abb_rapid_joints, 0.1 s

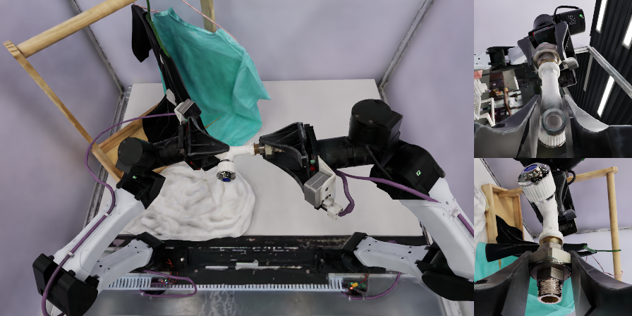R joints 45 62 92 -43 -46 -81, 129 -30 484, -5 98 -16, 31 17 93, 40. L joints -29 53 47 34 51 -114, 143 55 463, 12 -95 29, 1 29 96, 23. Camera -164 7 970, 49 4 -87, 1 -100 -4
T_ROB_R: MoveAbsJ [45.2,62.2,91.8,-43.4,-46.5,-81.1], vmax, fine, tool0;
T_ROB_R: g_MoveTo 39.7;
T_ROB_L: MoveAbsJ [-29.1,53.4,47.1,33.8,50.8,-113.9], vmax, fine, tool0;
T_ROB_L: g_MoveTo 22.8;

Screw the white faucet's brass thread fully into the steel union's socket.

T_ROB_R: MoveAbsJ [45.6,61.9,91.7,-42.3,-45.9,-78.9], vmax, fine, tool0;
T_ROB_R: g_MoveTo 28.4;
T_ROB_L: MoveAbsJ [-28.9,53.7,47.2,34.8,51.0,-112.3], vmax, fine, tool0;
T_ROB_L: g_MoveTo 10.4;
